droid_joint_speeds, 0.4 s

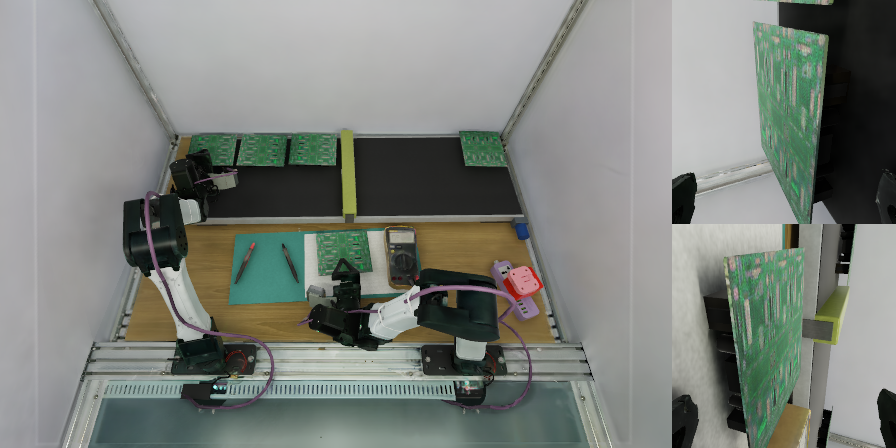R joints 81 105 38 14 66 -40, 203 -12 64, 94 9 -33, 33 3 94, 88. L joints 12 117 60 35 9 94, 542 394 97, 93 4 -36, -36 -2 -93, 86. Camera -164 7 950, 51 0 -86, 0 -100 0

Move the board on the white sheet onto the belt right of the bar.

[-0.01, 0.00, 0.00, 0.01, 0.00, -0.01, 0.00, 0.00, 0.00, 0.00, -0.01, 0.00, 0.00, 0.03]
